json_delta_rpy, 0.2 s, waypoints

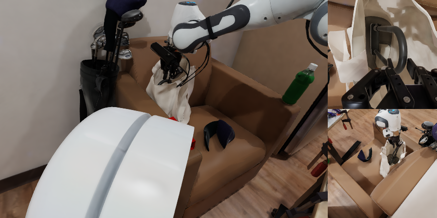R 820 62 49, 16 -1 -99, 98 -6 16, 31. Camera 279 680 482, 53 -60 -60, -70 -71 9

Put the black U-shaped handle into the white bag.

{"arm": {"position": {"x": -19.8, "y": -5.6, "z": 53.1}, "rotation": {"roll": 0.2, "pitch": 0.9, "yaw": 0.4}, "grip": 0.35}}
